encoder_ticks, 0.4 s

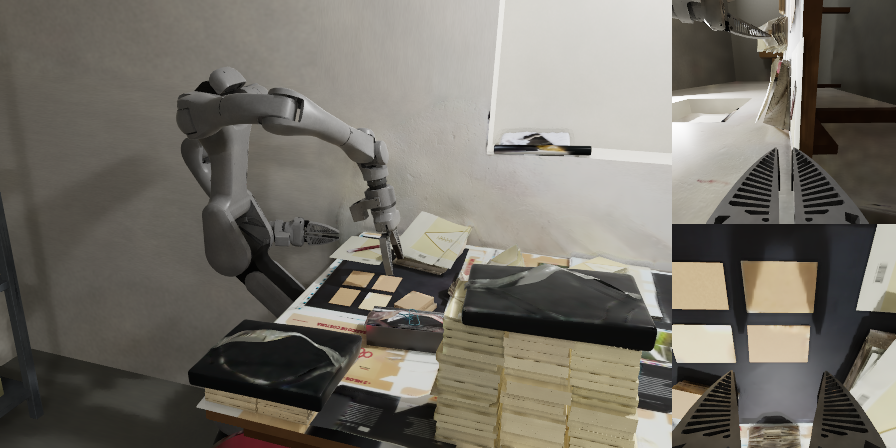R joints 21 -21 -124 -92 -11 16 55, 549 -32 69, 24 0 -97, 0 100 0, 112. L joints 148 -1 10 -106 85 17 49, 261 240 24, 98 19 -1, -1 0 -100, 17. Camera 958 -1667 806, -32 88 -34, 94 34 0
2284,1803,642,1002,1917,2234,2674,112,3731,2033,2163,846,3020,2240,2607,17

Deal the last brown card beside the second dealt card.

2314,1793,654,993,1942,2253,2695,114,3731,2033,2163,846,3020,2240,2607,18
